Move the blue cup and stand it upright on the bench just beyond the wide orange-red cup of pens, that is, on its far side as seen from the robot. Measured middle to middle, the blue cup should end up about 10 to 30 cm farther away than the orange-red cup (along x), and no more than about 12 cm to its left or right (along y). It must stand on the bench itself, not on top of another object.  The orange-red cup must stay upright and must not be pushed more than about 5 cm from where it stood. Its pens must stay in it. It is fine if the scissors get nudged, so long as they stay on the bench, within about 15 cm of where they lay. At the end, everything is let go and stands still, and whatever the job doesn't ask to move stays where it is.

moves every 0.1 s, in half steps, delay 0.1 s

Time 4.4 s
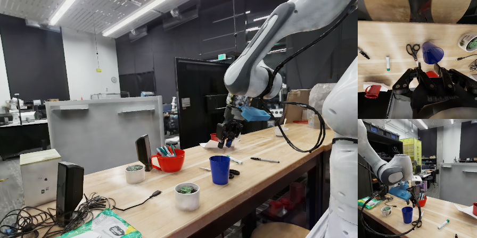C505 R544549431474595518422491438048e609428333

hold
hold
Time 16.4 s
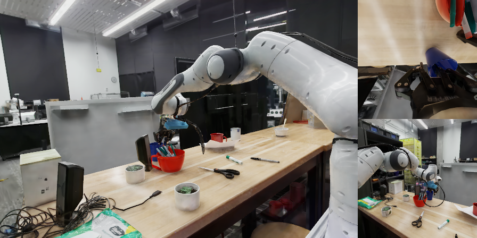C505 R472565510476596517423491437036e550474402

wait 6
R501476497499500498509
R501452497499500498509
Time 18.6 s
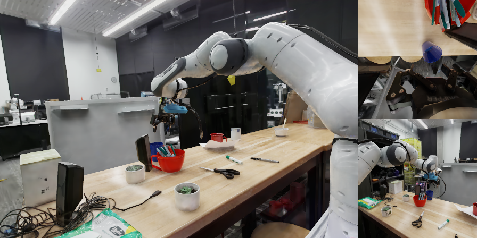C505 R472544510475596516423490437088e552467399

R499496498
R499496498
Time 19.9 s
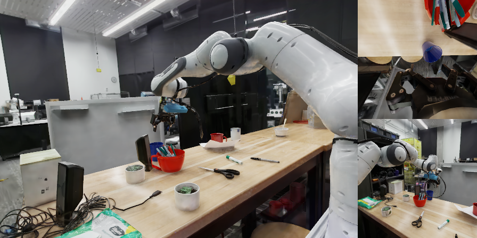C505 R472544510476596516423491437088e552467399

hold
hold
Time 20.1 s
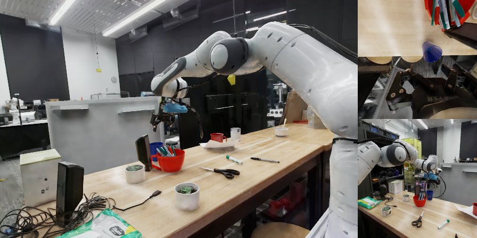C505 R472544510476596516423491437088e552467399

hold
hold
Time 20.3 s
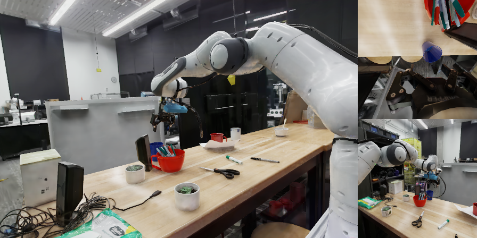C505 R472544510476596516423491437088e552467399

hold
hold
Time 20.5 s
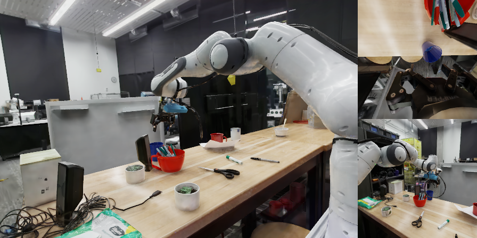C505 R472544510476596516423491437088e552467399

done
